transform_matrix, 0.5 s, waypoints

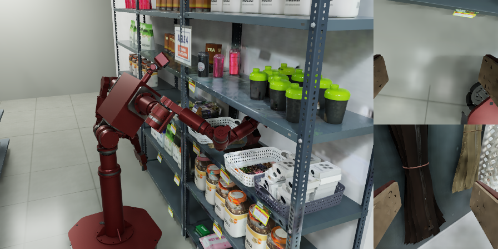R 684 -463 71, 15 57 -81, 12 80 59, 57. L 383 405 -417, 23 0 -97, 1 -100 0, 74. Base. Head -30 56. Camera -482 -1849 814, 46 82 -34, 87 -49 0
right matrix: -0.981 0.124 0.149 0.684 0.188 0.799 0.571 -0.463 -0.048 0.588 -0.807 0.071; gripper: 0.057
left matrix: 0.974 0.013 0.227 0.383 0.013 -1.000 0.002 0.405 0.227 0.001 -0.974 -0.417; gripper: 0.074
base: 0.000 0.000 0.000
head: -0.524 0.978

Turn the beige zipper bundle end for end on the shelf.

right matrix: -0.990 0.128 0.054 0.636 0.134 0.777 0.615 -0.365 0.036 0.616 -0.787 0.079; gripper: 0.055
left matrix: 0.974 0.013 0.226 0.383 0.013 -1.000 0.002 0.405 0.226 0.001 -0.974 -0.417
head: -0.525 0.980
